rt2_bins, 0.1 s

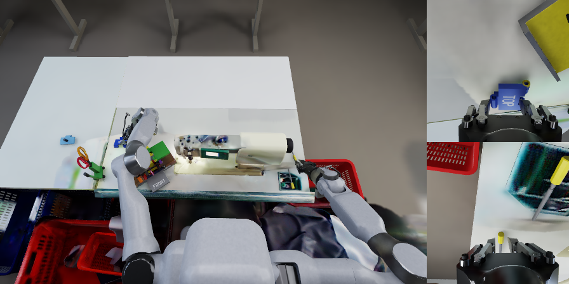R 507 -435 26, 66 14 -73, -21 98 0, 22. L 620 538 15, -9 71 -70, -99 1 14, 49. Camera 59 -20 1171, 43 3 -90, 2 -100 -2

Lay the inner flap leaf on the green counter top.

0 128 128 128 128 128 128 191 129 129 130 129 128 128 234
